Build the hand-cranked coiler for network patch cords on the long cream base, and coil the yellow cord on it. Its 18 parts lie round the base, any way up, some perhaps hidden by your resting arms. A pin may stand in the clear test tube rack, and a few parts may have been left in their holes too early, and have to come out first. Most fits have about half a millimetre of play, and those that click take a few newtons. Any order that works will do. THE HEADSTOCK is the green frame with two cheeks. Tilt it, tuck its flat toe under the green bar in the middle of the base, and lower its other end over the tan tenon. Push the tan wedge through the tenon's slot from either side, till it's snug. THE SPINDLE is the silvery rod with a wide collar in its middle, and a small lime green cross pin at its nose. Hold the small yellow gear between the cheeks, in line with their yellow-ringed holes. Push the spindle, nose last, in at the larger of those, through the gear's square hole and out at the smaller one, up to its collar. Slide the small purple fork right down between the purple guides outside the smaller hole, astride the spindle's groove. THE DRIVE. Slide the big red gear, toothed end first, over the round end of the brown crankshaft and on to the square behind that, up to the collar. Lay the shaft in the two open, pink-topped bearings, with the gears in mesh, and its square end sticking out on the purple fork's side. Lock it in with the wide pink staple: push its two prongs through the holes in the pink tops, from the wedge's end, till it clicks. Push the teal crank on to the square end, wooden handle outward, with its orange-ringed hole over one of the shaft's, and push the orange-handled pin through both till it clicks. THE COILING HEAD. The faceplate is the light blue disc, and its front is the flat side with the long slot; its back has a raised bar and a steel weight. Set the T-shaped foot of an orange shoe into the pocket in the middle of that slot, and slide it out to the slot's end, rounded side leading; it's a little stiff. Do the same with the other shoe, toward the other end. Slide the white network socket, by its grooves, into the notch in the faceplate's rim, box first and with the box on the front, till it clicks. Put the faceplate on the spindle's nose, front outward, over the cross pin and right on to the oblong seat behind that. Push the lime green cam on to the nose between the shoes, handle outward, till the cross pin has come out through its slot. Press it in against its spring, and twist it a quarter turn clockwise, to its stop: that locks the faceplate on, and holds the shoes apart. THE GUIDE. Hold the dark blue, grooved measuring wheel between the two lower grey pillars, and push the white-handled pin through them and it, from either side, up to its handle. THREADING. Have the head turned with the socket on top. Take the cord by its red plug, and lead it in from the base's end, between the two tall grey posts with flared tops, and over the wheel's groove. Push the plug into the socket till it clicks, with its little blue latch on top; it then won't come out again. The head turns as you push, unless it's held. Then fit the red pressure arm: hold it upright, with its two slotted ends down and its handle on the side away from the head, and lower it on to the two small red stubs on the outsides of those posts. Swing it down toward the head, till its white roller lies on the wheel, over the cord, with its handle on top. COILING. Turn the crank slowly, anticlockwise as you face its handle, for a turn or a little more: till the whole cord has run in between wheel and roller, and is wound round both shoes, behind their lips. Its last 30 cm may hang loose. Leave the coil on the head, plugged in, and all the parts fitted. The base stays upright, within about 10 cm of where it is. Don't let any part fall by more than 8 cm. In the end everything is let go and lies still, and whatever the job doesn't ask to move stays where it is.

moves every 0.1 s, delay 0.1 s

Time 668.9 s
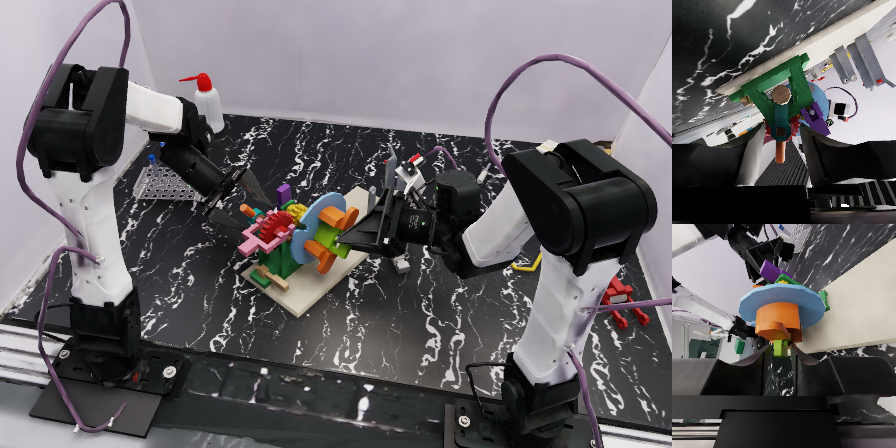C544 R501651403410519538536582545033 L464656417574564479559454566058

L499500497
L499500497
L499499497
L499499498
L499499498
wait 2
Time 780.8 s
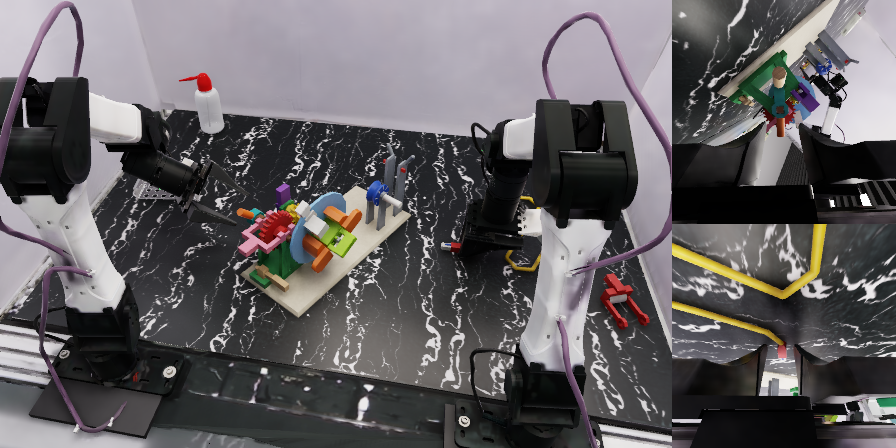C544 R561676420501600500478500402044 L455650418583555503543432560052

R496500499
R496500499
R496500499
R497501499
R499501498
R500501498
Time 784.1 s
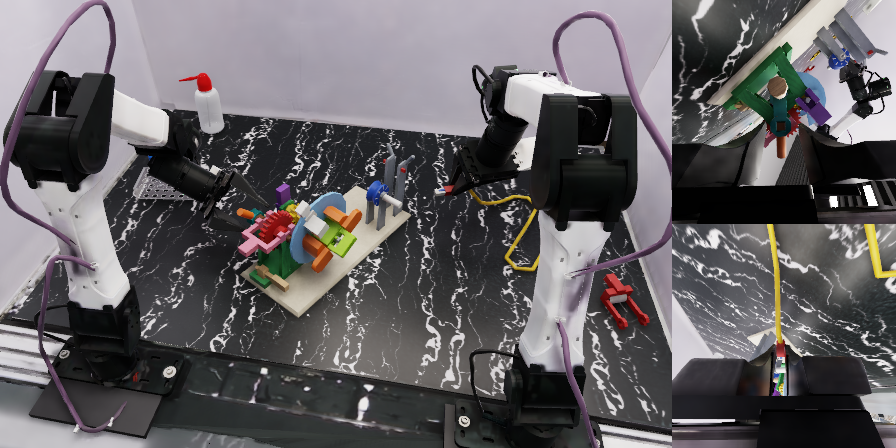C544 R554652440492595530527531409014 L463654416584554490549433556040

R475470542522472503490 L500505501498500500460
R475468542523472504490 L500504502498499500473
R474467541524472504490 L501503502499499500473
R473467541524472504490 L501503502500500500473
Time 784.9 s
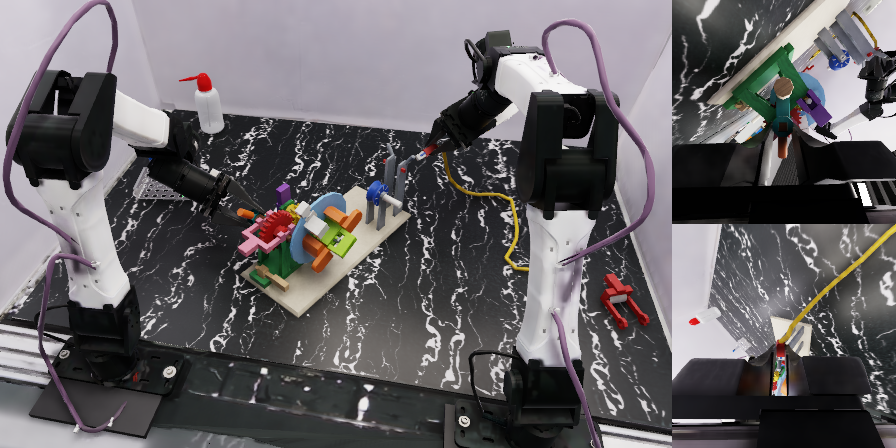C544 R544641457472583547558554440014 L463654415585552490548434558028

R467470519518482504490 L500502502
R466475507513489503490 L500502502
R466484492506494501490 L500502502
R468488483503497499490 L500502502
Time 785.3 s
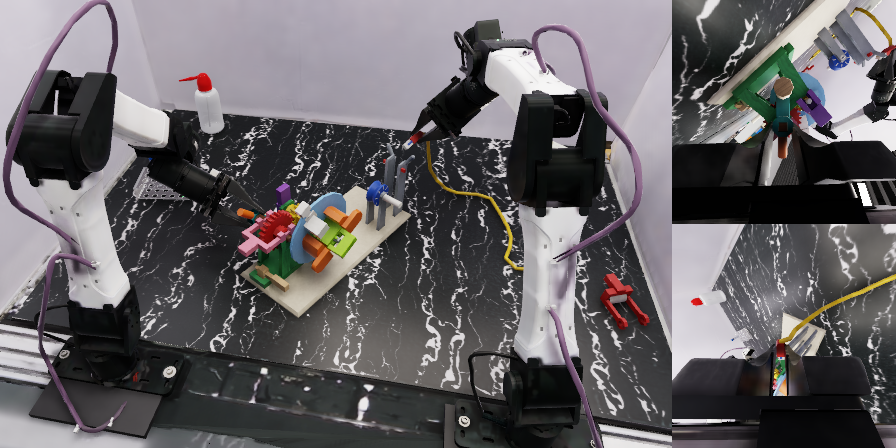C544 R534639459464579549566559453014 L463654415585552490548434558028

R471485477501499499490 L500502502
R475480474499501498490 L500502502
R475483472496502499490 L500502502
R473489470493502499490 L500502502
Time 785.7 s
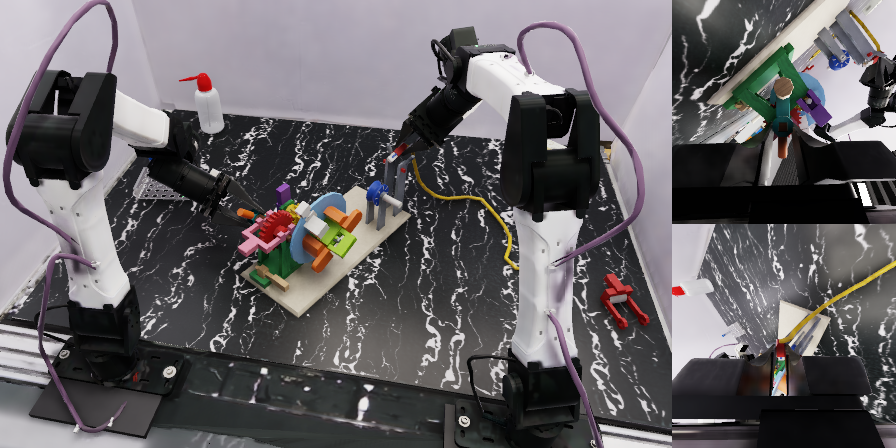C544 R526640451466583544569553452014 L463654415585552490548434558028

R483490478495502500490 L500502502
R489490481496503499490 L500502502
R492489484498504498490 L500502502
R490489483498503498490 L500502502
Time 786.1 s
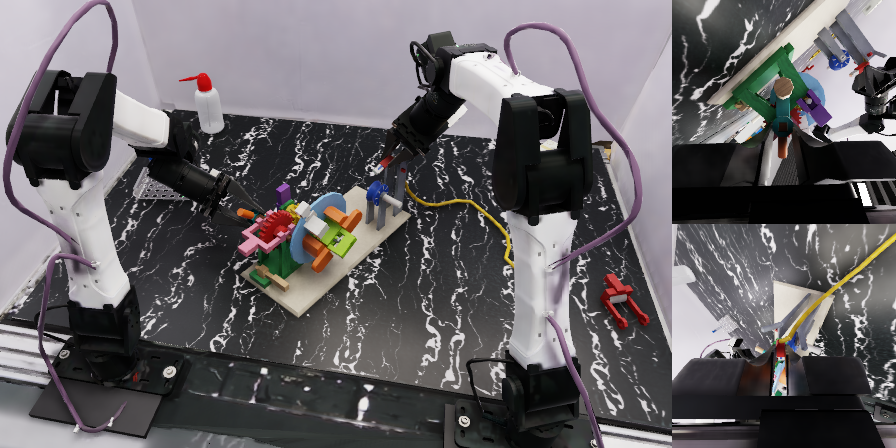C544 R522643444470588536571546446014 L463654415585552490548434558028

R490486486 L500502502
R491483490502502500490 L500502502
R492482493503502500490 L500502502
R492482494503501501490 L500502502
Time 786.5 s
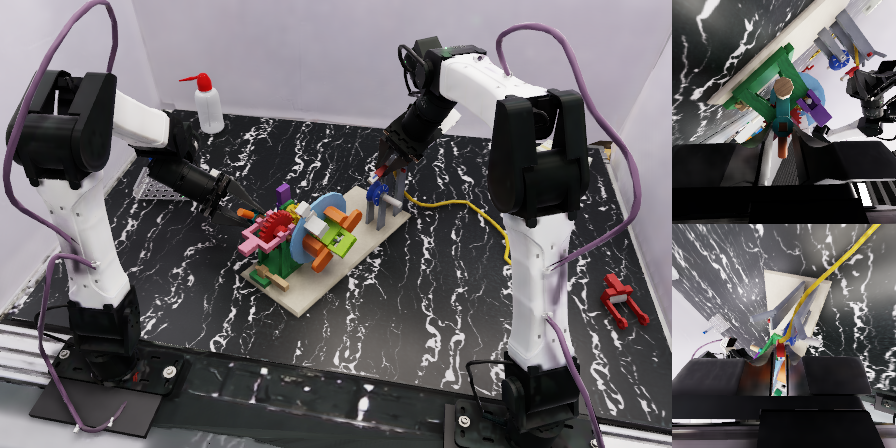C544 R519644440473591532572541444014 L463654415585552490548434558028

R490483494504500501490 L500502502
R490482494504500501490 L500502502
R491482495504500501490 L500502502
R492481496504500502490 L500502502
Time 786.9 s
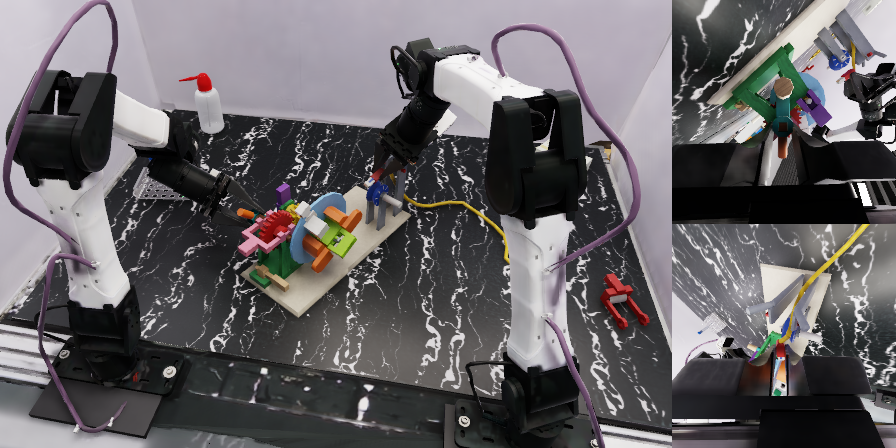C544 R517644438475592530573538444014 L463654415585552490548434558028

R494482498504501502490 L500502502
R496481500505501503490 L500502502
R496481502506501503490 L500502502
R496481502506501503490 L500502502
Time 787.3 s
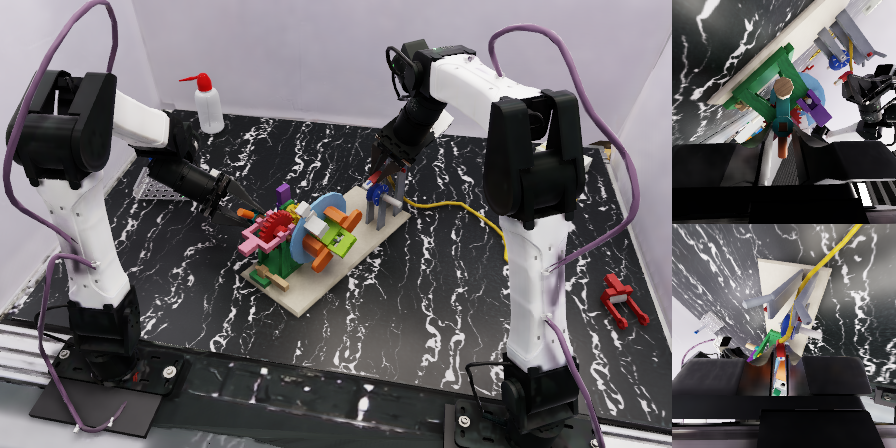C544 R517644437476593529574537443014 L463654415585552490548434558028

R496481502506501503490 L500502502
R496481502506501503490 L500502502
R496482503505500503490 L500502502
R497488504504500502490 L500502502
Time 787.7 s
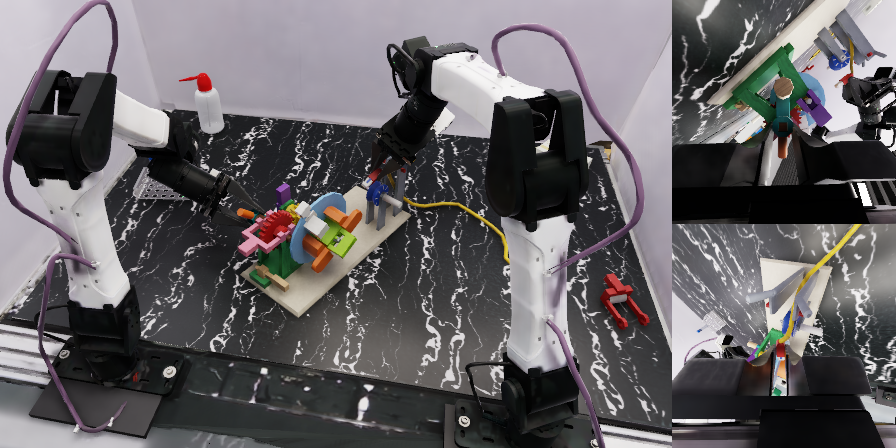C544 R516641436475592532573539444014 L463654415585552490548434558028

R497495505503500502490 L500502502
R497499505 L500502502
R498500504 L500502502
R499500502 L500502502
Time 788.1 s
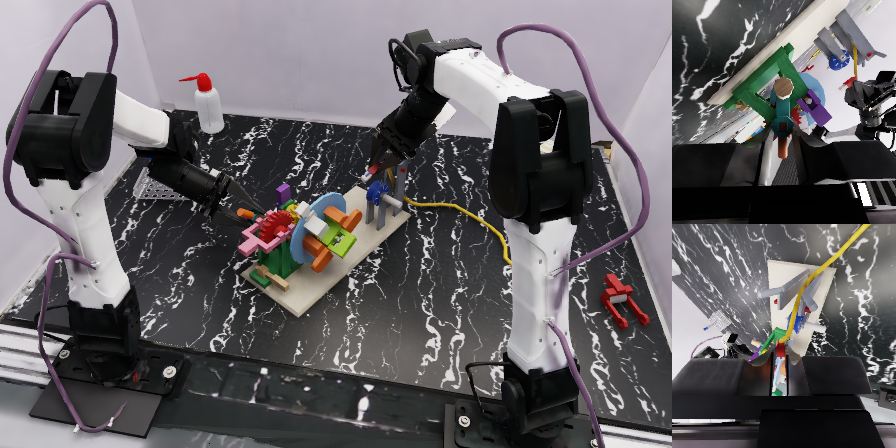C544 R516639437474590534572541444014 L463654415585552490548434558028

L500502502
L500502502
L500502502
L500502502
L500502502
L500502502
L500502502
L500502502
L500502502
R501502490498503492490 L501501504504500499490
R502502481497505484490 L501501506507500497490
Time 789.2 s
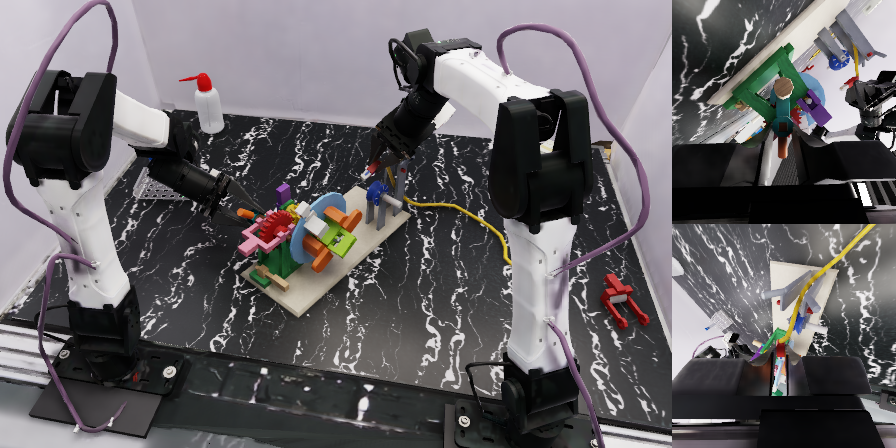C544 R516639437474590535572542445014 L463654415585552490548434558028

R497499469496506477490 L501501506509500495490
R495493461496507472490 L501501507511500494490
R495484463498508473490 L501501506511500495490
R498478467500508475490 L501501505512500496490
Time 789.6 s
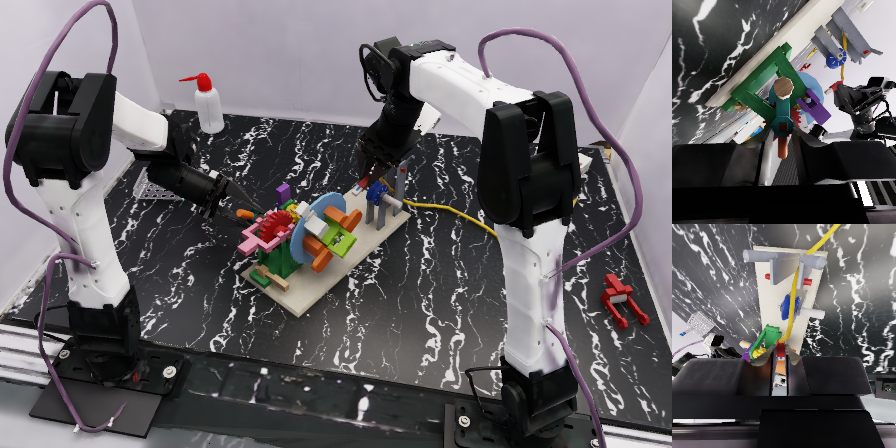C544 R511640429490595531578527443014 L463654416587549491544432558028

R501482472500509477490 L501501505511501498490
R503489475499509479490 L500502504509501500490
R505497482499508483490 L500502504508501501490
R505507486498508485490 L500502504508501501490
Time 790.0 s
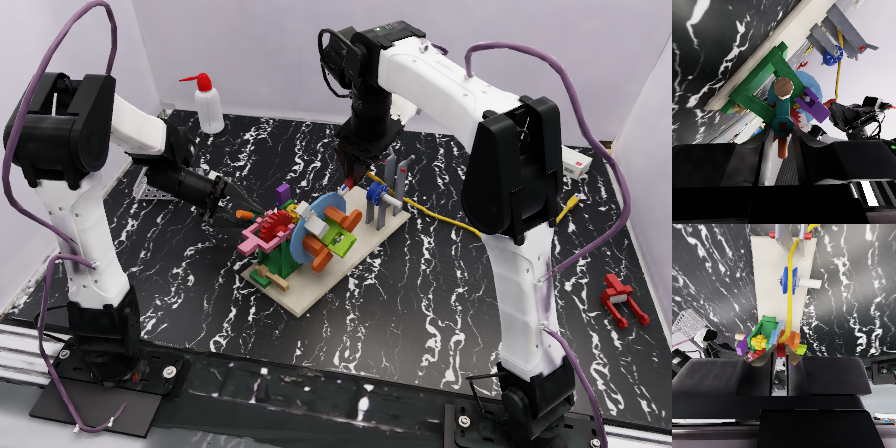C544 R505632420505594534579517441014 L463654416589546493542429557028

R505513489497508487490 L500502504508501501490
R503512492498507488490 L500502504507501501490
R501510494498505490490 L500502504507501501490
R501509495499504491490 L500502504507501501490
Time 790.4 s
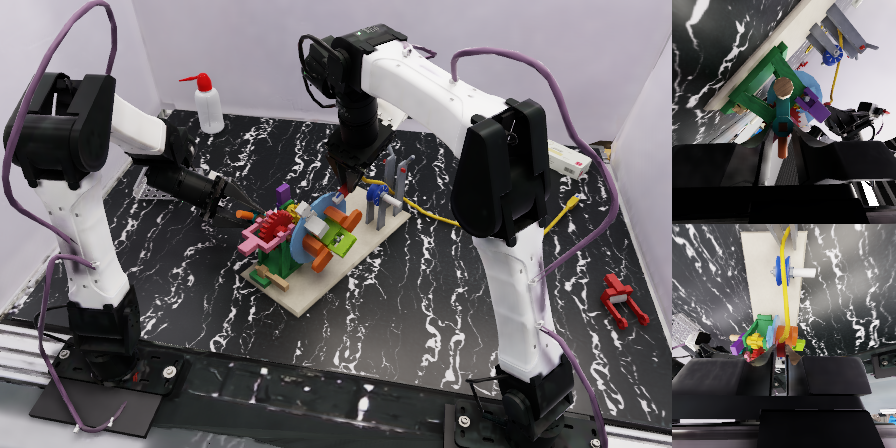C544 R503634417513594533577511437014 L463654416589546493541429556028

R502508496499503491490 L500502504507501501490
R502509496499503491490 L500502504507501501490
R501509495499503491490 L500502504507501501490
R503509497499502492490 L500502504507501501490
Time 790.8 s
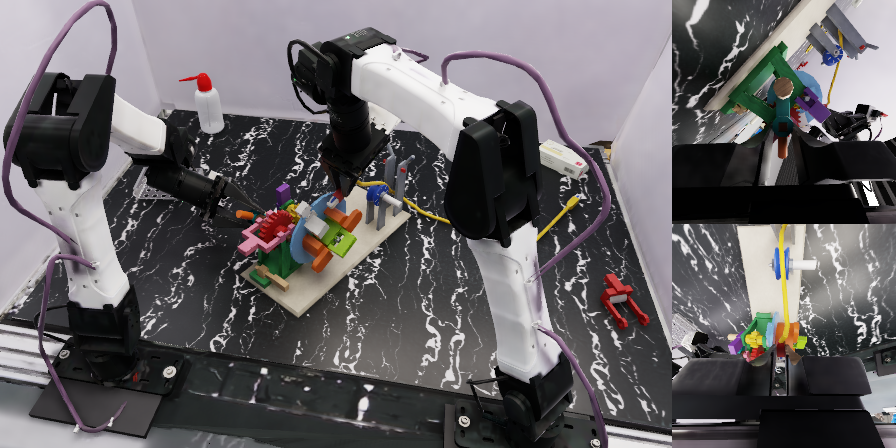C544 R501635415515594532576510436014 L463654416589546493541428556028

R505507498499502493490 L500502504507501501490
R508505500499502493490 L500502504507501501490
R508505501499502493490 L500502504507501501490
R508505501499502493490 L500502504507501501490
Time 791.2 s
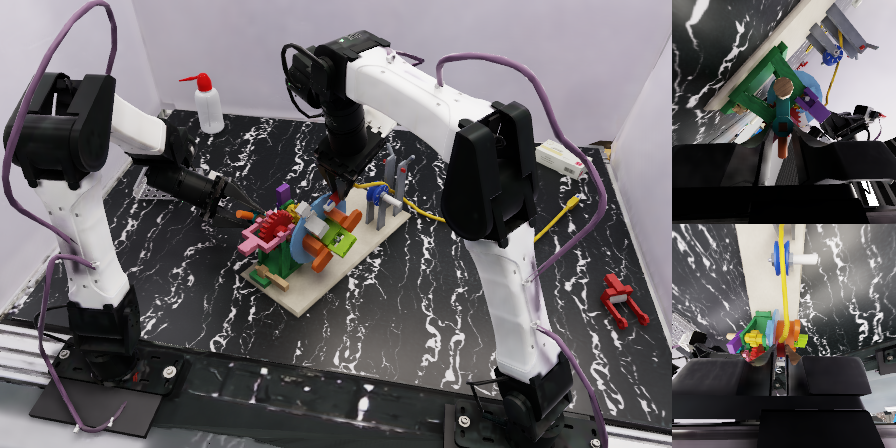C544 R500635414515594532576509435014 L463654416589546493541428556028

R508505501499501493490 L500502504507501501490
R507506501499501493490 L500502504507501501490
R506504499500501495490 L500502504507501501490
R503501499 L500502504507501501490
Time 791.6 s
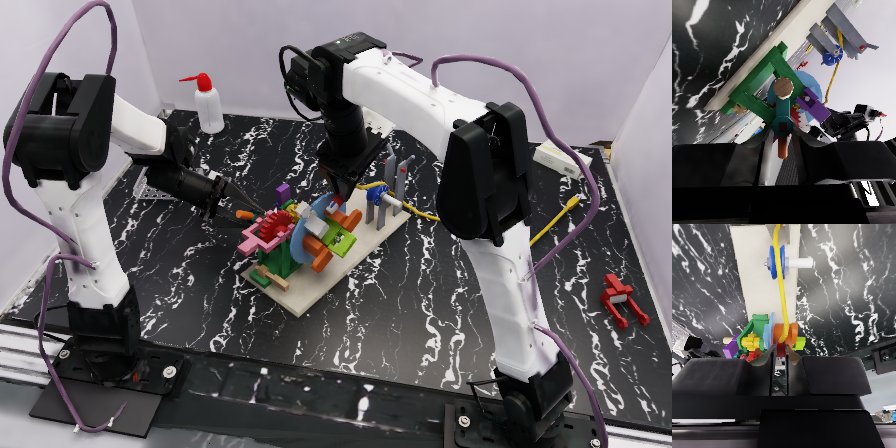C544 R501637415520593531575505435014 L463654416589546493541428556028

R502499499 L500502504507501501490
L500502504507501501490
L500502504507501501490
L500502504507501501490
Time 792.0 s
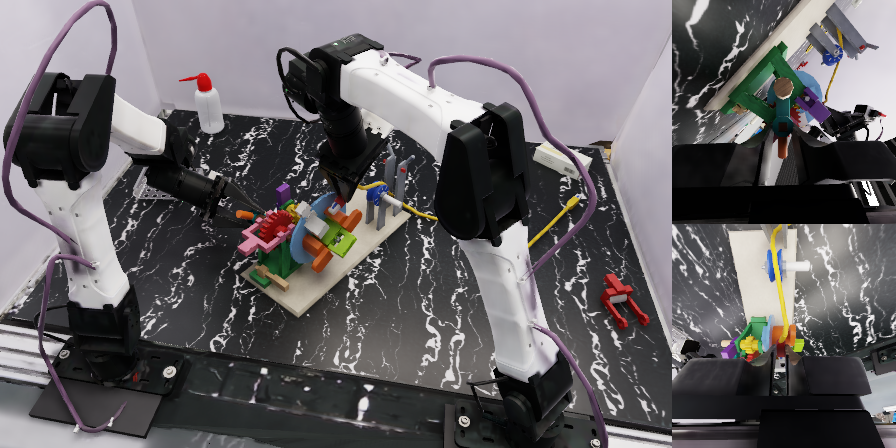C544 R502637415522592531575504434014 L463654416589546493541428556028

L500502504507501501490
R499499498502500499490 L500502504507501501490
R499498497505501497490 L500502504507501501490
R497497495507502496490 L500502504507501501490
R495495494508502496490 L500502504507501501490
R495492495508501498490 L500502504507501501490
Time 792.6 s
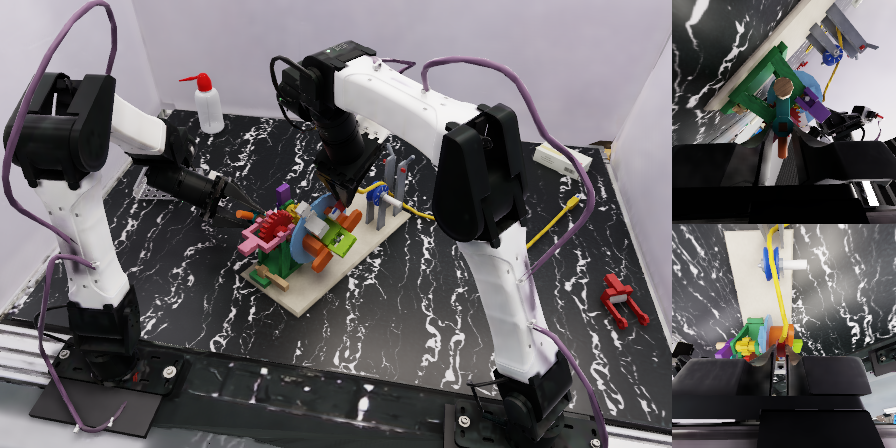C544 R502639413527591533575502434014 L463654416589546493541428556028

R495492495507501499490 L500502504507501501490
R495494494505501500490 L500502504507501501490
R496494496504501501490 L500502504507501501490
R498493499504501502490 L500502504507501501490
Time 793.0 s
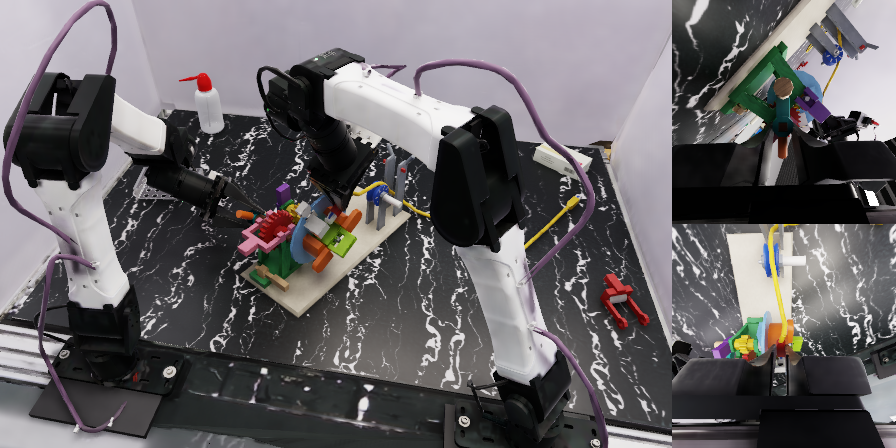C544 R500639411530588537575502434014 L463654416589546493541428556028

R501493501503501502490 L500502504507501501490
R500492501503500502490 L500502504507501501490
R500491502503500502490 L500502504507501501490
R500491502503500502490 L500502504507501501490
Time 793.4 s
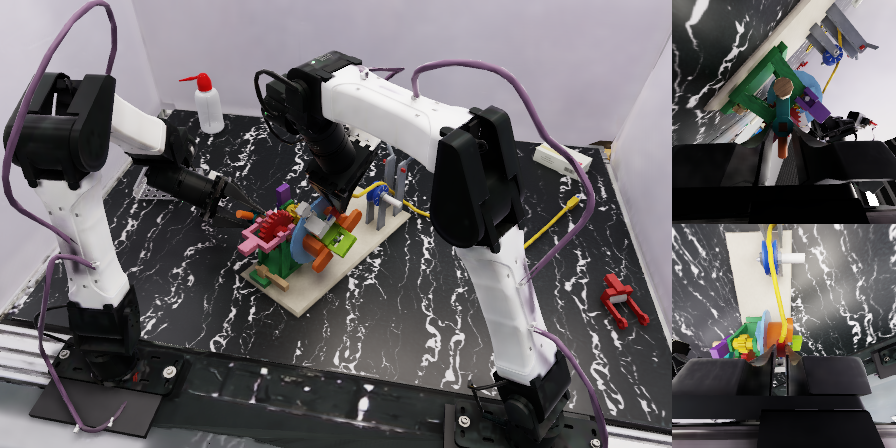C544 R500639411530588537575502434014 L463654416589546493541428556028

R500492502503500502490 L500502504507501501490
R499494501 L500502504507501501490
R500498501 L500502504507501501490
L500502504507501501490
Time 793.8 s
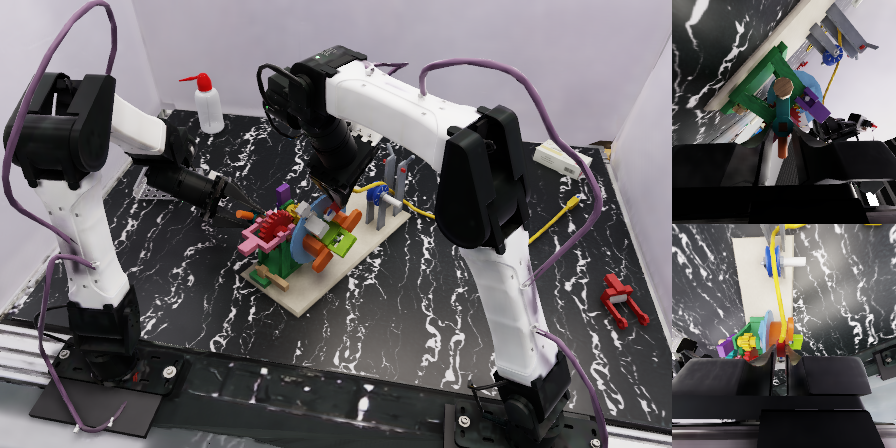C544 R500636411529587539575505434014 L463654416589546493541428556028

R499503500 L500502504507501501490
R500502500 L500502504507501501490
R500502500 L500502504507501501490
L500502504507501501490
L500502504507501501490
L500502504507500501490
L500502504507501501490
L500502504507501501490
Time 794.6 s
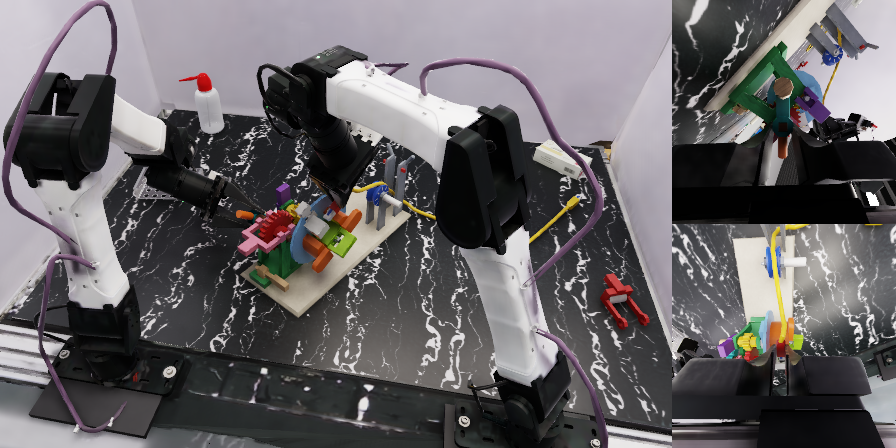C544 R500636411529587539575505434014 L463654416589546493541428556028

L500502504507501502490
L500502504507501502490
R498502499 L500502504507501502490
R497504498499499499490 L500502504507501502490
R496505497 L500502504507501502490
R495506496499498499490 L500502504507501502490
R494506495 L500502504507501502490
R494506496498498499490 L500502504507501502490
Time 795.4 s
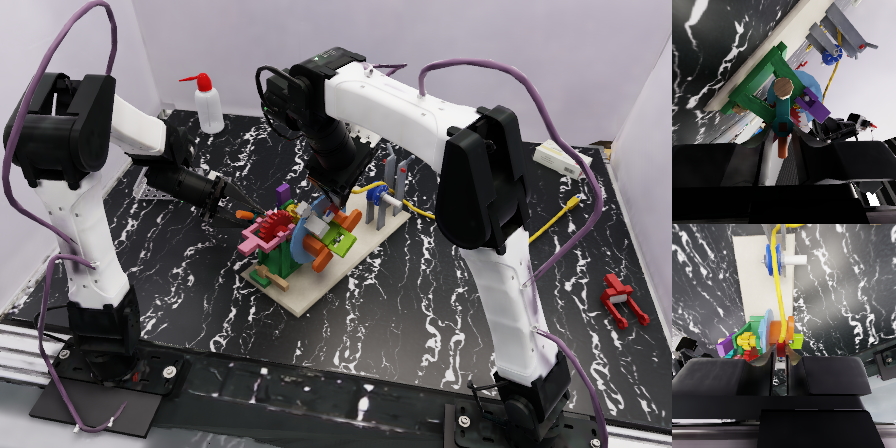C544 R499637410529587539576505435014 L463654416589545493541428556028

R495504497 L500502504507501502490
R496504499 L500502504507501502490
R496504499 L500502504507501502490
R496504499 L500502504507501502490
R496504499 L500502504507501502490
R496504499 L500502504507501502490
R497504499 L500502504507501502490
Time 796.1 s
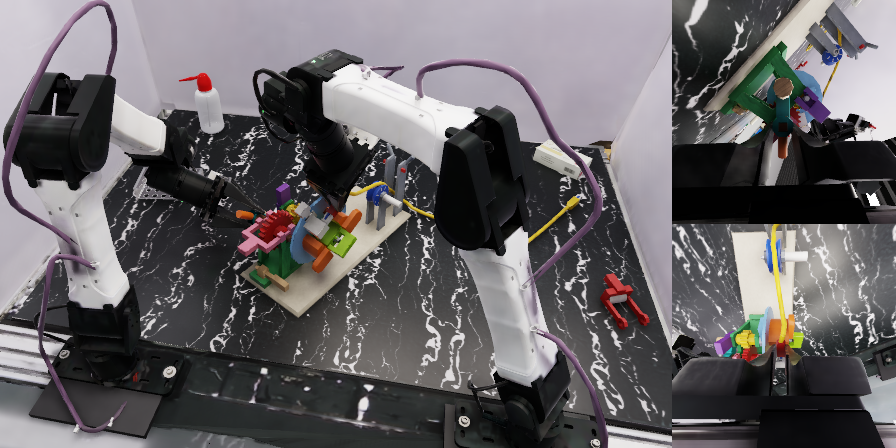C544 R499637410528587539576504435014 L463654416589545493541428556028

R497503499 L500502504507501502490
R498501499 L500502504507501502490
L500502504507501502490
L500502504507501502490
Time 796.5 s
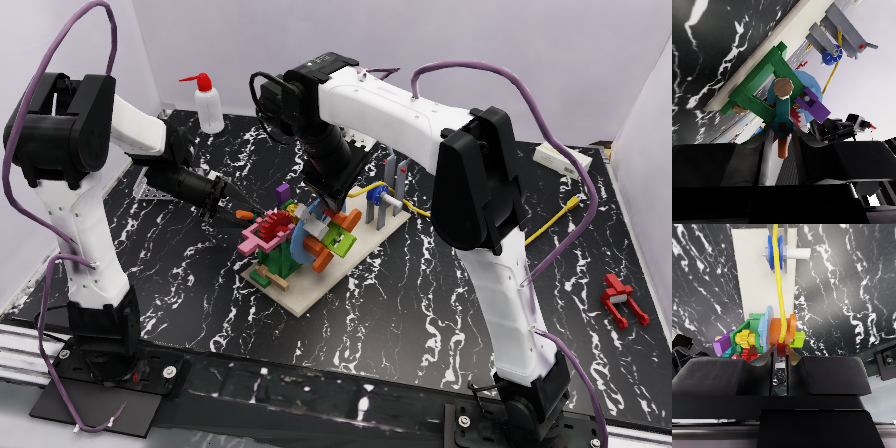C544 R498638410529587539576504436014 L463654416589545493541428556028

L500502504507501502490
L500502504507501502490
R498501497501500500490 L500502504507501502490
R495502495503501500490 L500502504507501502490
R493504493503501499490 L500502504507501502490
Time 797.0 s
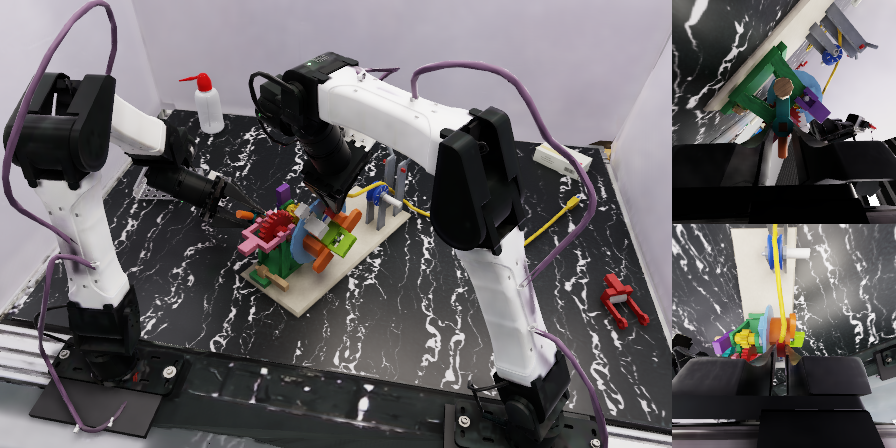C544 R497638409529587539577504436014 L463654416589545493541428556028

R494505493503502499490 L500502504507501502490
R497505494503502499490 L500502504507501502490
R497507493 L500502504507501502490
R496507492 L500502504507501502490
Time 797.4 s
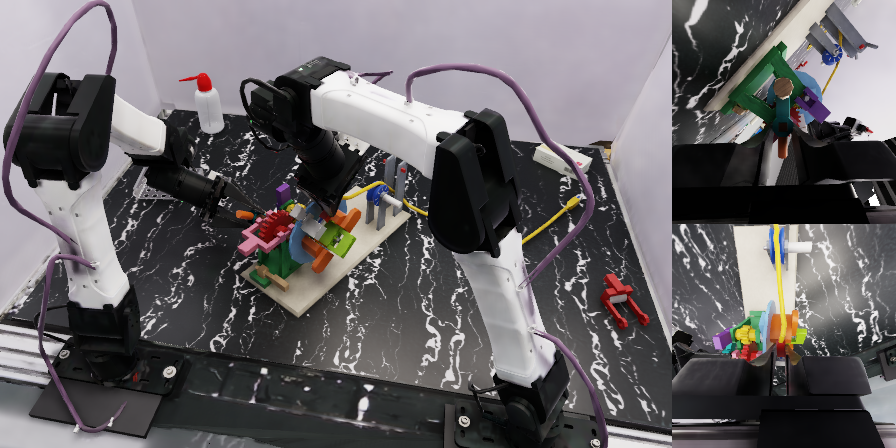C544 R496639407530586541576504435014 L463654416589545493541428556028

R494507491501500500490 L500502504507501502490
R495506491 L500502504507500502490
R495506492 L500502504507500502490
R496505493 L500502504507500502490
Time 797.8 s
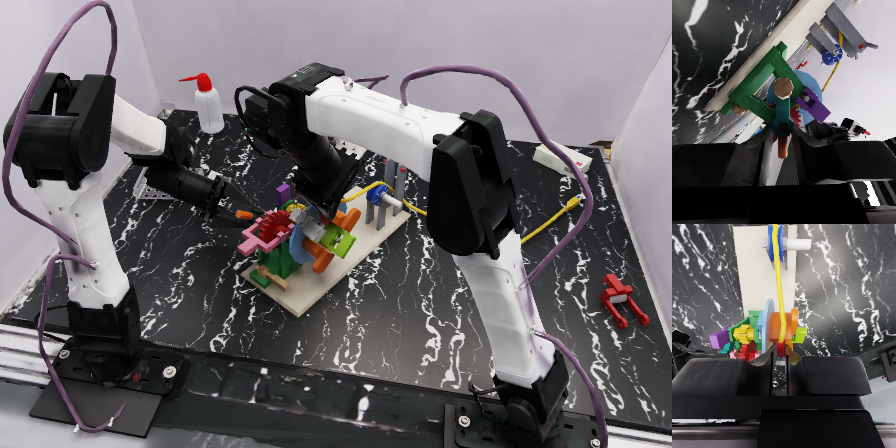C544 R495639407531585543576504435014 L463654416589545493541428556028

R497504494 L500502504507501502490
R497504494 L500502504506501502490
R497504494 L500502504506501502490
R498503495 L500502504506501502490
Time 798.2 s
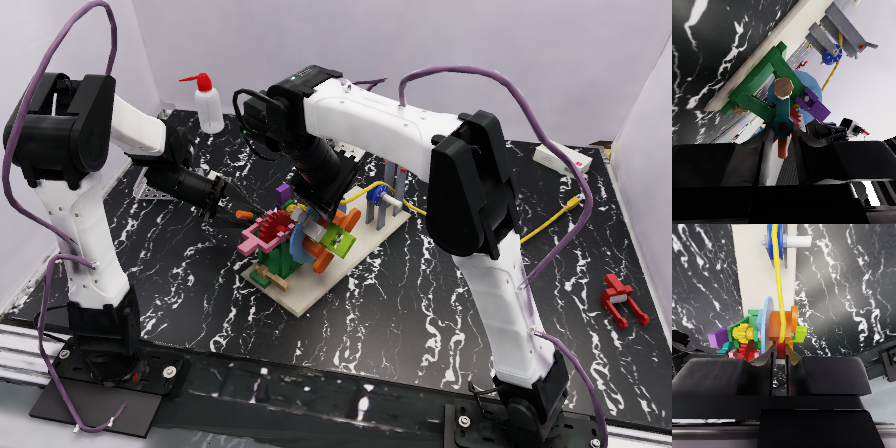C544 R495640406532585543576504435014 L463654416589545493541428556028

R498502496 L500502504506501502490
R498502496 L500502504506501502490
R498502496 L500502504506501502490
R498501497 L500502504506501502490
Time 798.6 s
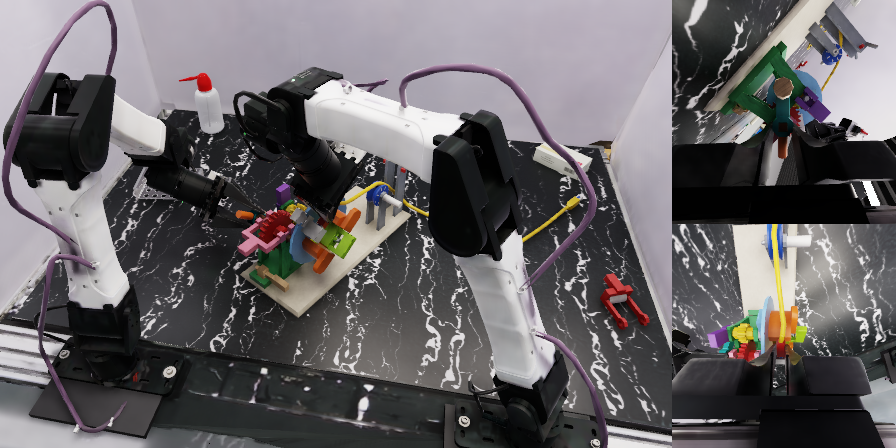C544 R495640406531585543576505435014 L463654416589545493541428556028

R499501497 L500502504506501502490
R499501497 L500502504506501502490
R499501497 L500502504506501502490
R499501497 L500502504506501502490
R499501497 L500502504506501502490
R499501497 L500502504506501502490
R499501497 L500502504506500502490
R499501498 L500502504506501502490
R499501498 L500502504506501502490
R499501498 L500502504506501502490
R497502497500500499490 L500502504506501502490
R496503496501500499490 L500502504506501502490
R494504493 L500502504506501502490
R492506490501499498490 L500502504506501502490
R492506491 L500502504506501502490
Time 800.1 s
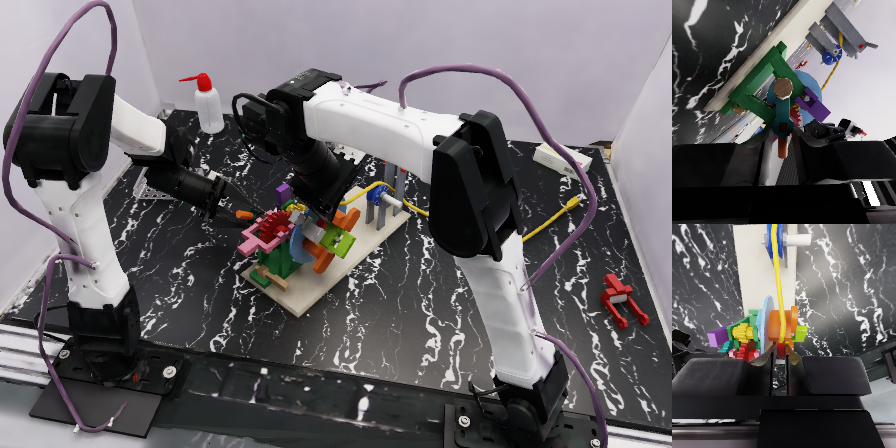C544 R494640406532584544576506435014 L463654416589545493541428556028

R492506492 L500502504506501502490
R492506492498498500490 L500502504506501502490
R492506491497498500490 L500502504506501502490
R495505495495498503490 L500502504506500502490
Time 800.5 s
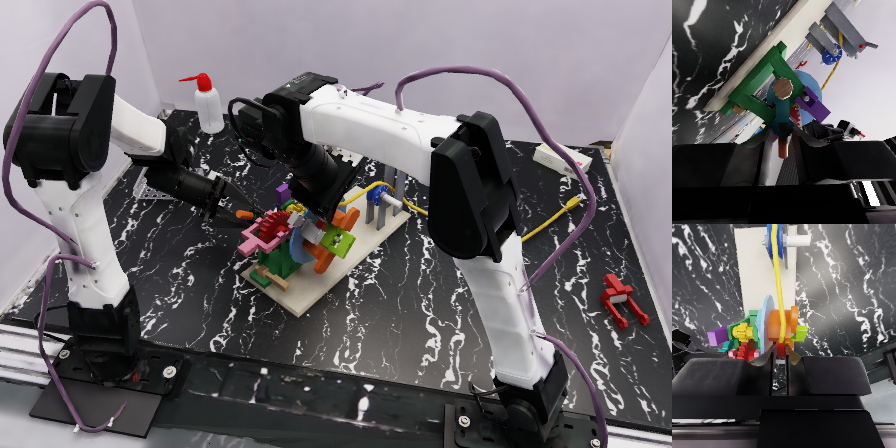C544 R494640405533583546576506435014 L463654416589545493541428556028

R498504499492498505490 L500502504506500502490
R501502502491499507490 L500502504506500502490
R503501504490499508490 L500502504506501502490
R503500504492499506490 L500502504506501502490
R504498506494498505490 L500502504506500502490
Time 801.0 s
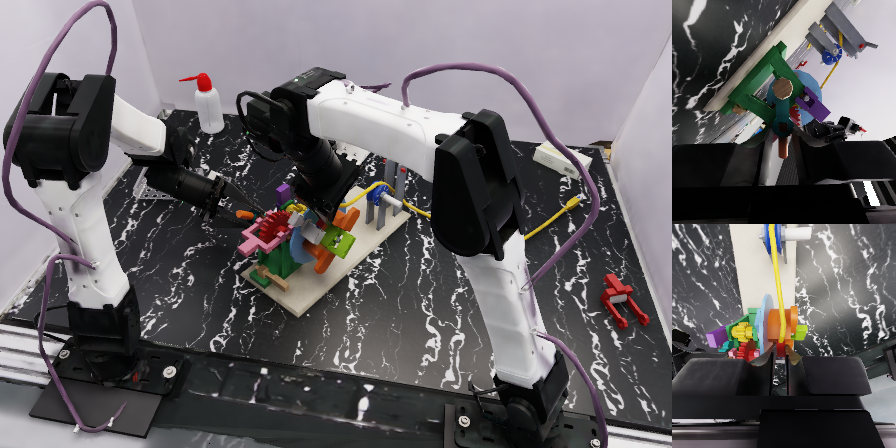C544 R495641406528588539575506434014 L463654416589545493541428556028

R505497507495498504490 L500502504506500502490
R506496509496499503490 L500502504506500502490
R507495510497499503490 L500502504506500502490
R509494512 L500502504506501502490
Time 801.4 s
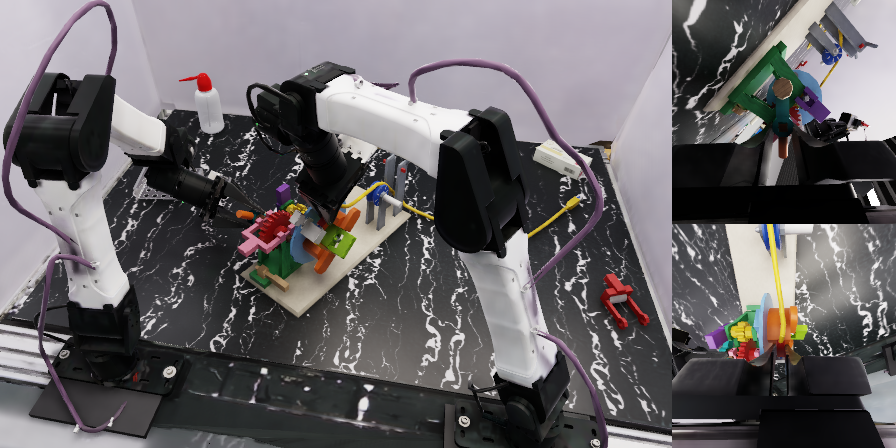C544 R495641406524590535575506434014 L463654416589545493541428556028

R509493512 L500502504506501502490
R509493511 L500502504506500502490
R508493511 L500502504506500502490
R508493511 L500502504506500502490
